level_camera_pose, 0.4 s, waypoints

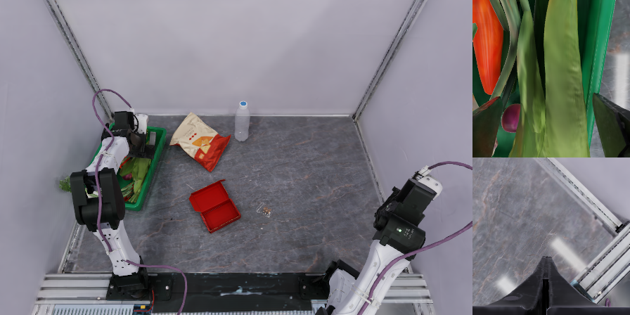R 441 717 309, 53 64 55, 72 0 -69, 0. L -354 883 616, -4 84 54, 99 9 -6, 85. Camera 981, 1 83 56, 100 -2 0
R610679327553564555572500431000 L412721404496584554599509494085

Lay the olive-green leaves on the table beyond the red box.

L412724404496585553599509493085
